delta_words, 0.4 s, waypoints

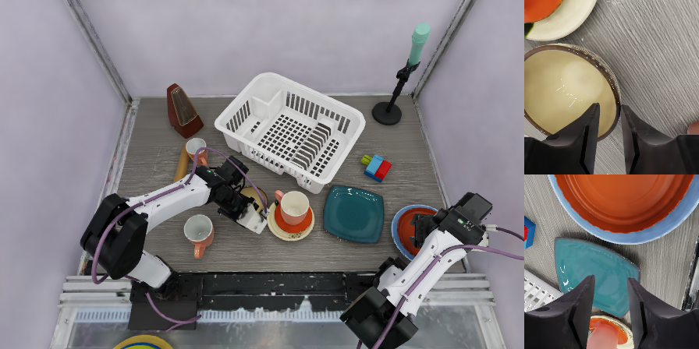R 397 828 295, 25 92 32, -11 35 -93, 33. L -81 893 380, 42 91 -6, -56 21 -80, 22. Camera 966, -2 87 50, 100 2 0

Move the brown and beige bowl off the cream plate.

R right 0 tipaway 0 open 1 L left 6 down 12 near 8 tipnear 2 cw 1 tipleft 2 close 22
